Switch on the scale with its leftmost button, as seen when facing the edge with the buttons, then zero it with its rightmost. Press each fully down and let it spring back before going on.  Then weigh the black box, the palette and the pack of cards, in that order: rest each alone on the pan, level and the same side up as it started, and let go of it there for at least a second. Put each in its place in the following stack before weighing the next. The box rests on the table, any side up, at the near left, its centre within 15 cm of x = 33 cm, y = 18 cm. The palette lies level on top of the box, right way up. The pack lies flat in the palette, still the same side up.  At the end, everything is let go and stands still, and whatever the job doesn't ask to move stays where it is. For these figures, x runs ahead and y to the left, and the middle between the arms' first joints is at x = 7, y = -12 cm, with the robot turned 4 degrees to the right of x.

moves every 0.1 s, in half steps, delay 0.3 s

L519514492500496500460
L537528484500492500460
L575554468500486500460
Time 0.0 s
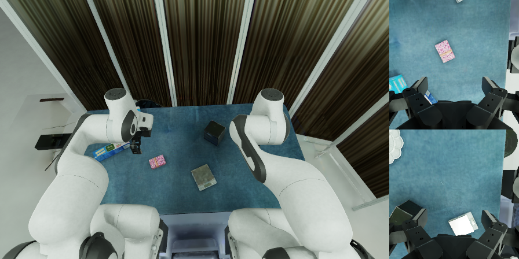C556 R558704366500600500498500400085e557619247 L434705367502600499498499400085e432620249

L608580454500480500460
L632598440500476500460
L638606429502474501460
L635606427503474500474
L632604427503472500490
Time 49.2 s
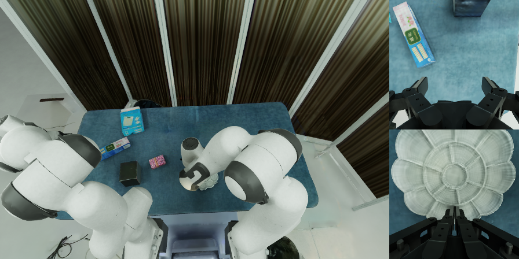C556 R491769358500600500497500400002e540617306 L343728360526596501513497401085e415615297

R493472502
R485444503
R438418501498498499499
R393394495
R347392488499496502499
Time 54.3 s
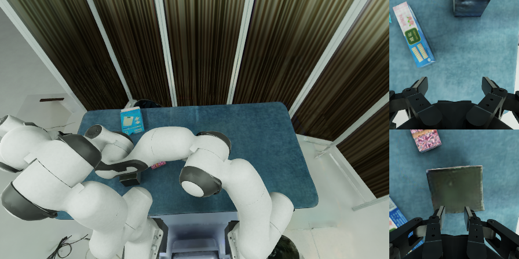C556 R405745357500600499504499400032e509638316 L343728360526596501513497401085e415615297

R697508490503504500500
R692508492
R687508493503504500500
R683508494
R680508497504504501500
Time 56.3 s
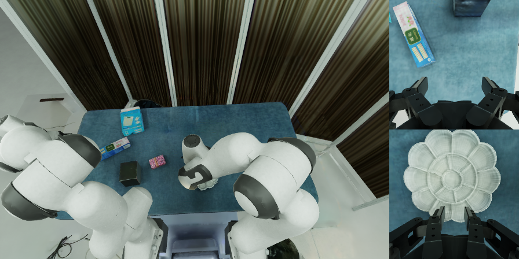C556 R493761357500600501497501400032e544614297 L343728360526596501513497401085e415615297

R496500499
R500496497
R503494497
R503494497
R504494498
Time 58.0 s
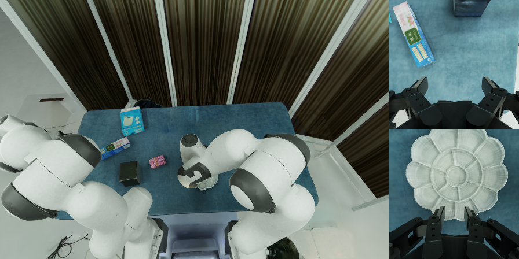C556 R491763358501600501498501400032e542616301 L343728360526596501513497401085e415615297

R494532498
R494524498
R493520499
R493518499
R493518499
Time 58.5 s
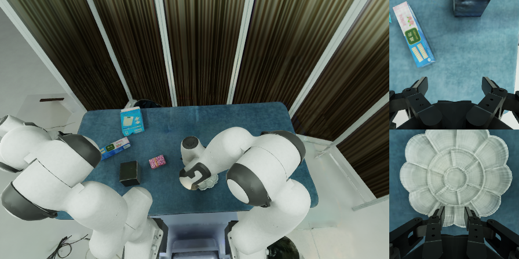C556 R492767358501600500498500400032e541617304 L343728360526596501513497401085e415615297

R494518501
R496514499
R496510502
R497502503
R496498505
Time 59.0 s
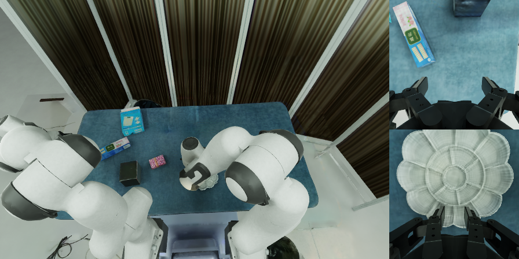C556 R491769358500600500498500400032e540617305 L343728360526596501513497401085e415615297

R496496505
R497496503
hold
hold
hold
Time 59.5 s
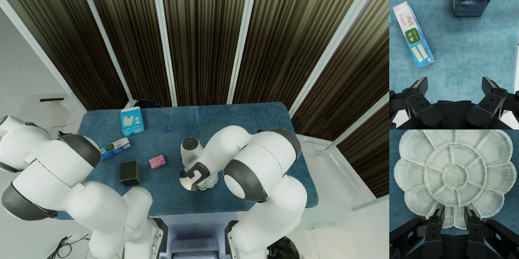C556 R491769358500600500497500400032e540618307 L343728360526596501513497401085e415615297

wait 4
R503502500
R503500500
hold
R501500498500502500468
R501500498500502500468
R501500498500500500470
R501500498500500500485
hold
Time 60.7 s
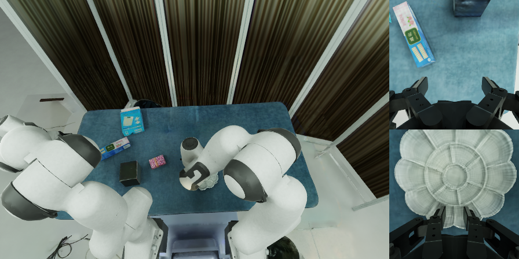C556 R491769358500600500497500400015e540618307 L343728360526596501513497401085e415615297

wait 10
R493472499
R484442500
R437416498500498500496
R389394497500496503496
R343396496500494503496
R319408491
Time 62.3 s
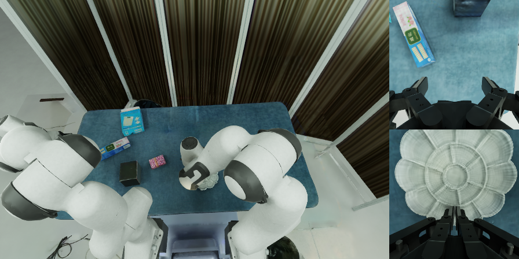C556 R490767358502600499497499400004e540617305 L343728360526596501513497401085e415615297

R309430491499496504496
R309446494
R307462500
R307472505496498499496
R302476509496496499496
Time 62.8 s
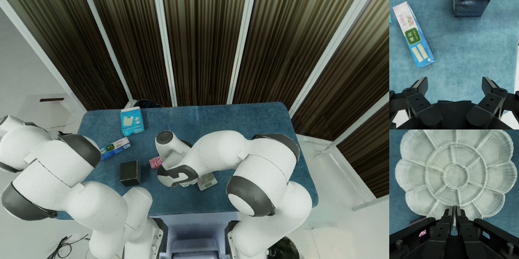C556 R461749356500600502501502400004e536617301 L343728360526596501513497401085e415615297

R299474509494496501496
R296472509
R296468509496498502496
R299472509497496500496
R302476509
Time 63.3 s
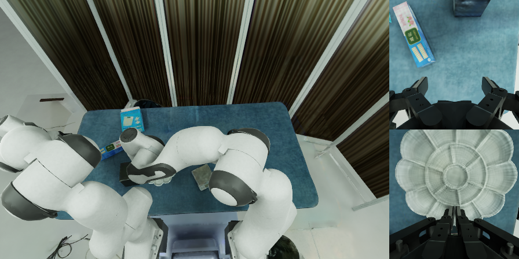C556 R428743354501600501504501400004e523625308 L343728360526596501513497401085e415615297

R333500511
R364524515
R414528520
R448520522
R472502521
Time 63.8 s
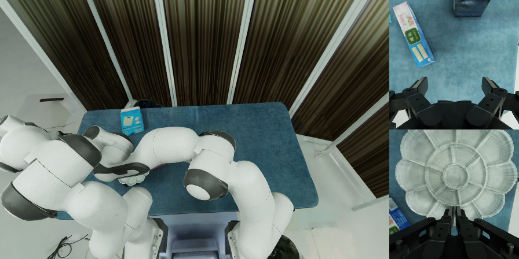C556 R398740352501600501506501400004e507639315 L343728360526596501513497401085e415615297

R485486519
R487478515
R490478512
R492484509
R493492505
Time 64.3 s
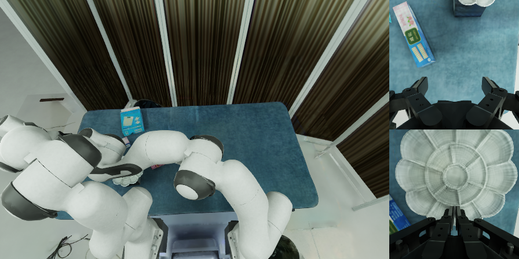C556 R393744354501600500506500400004e501646317 L343728360526596501513497401085e415615297

hold
R498504499
R498506499
R498506499
hold
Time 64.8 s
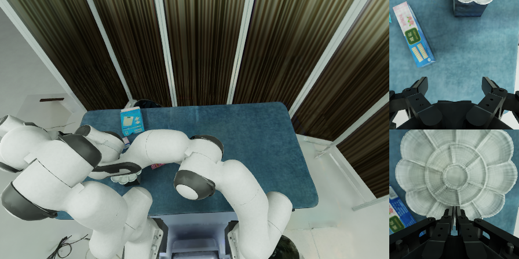C556 R392741355501600501505501400004e501647317 L343728360526596501513497401085e415615297

hold
hold
hold
hold
hold
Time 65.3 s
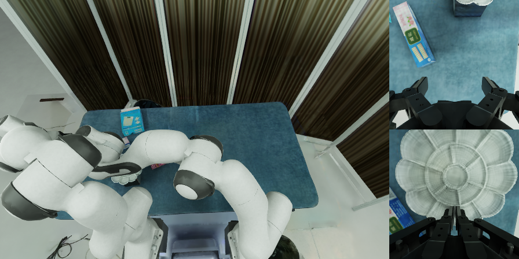C556 R392742355501600500505500400004e501647317 L343728360526596501513497401085e415615297

hold
hold
hold
hold
hold
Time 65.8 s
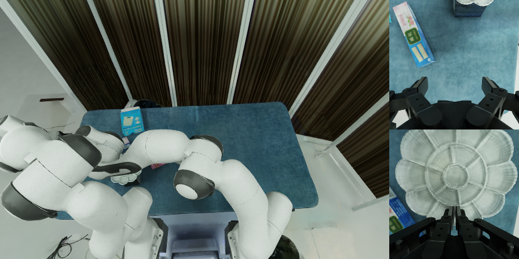C556 R392742355501600500505500400004e500647317 L343728360526596501513497401085e415615297

hold
R503516500
R503534503
R503542503
R502546504
R503532503
R503518503
R503504503
R503498503
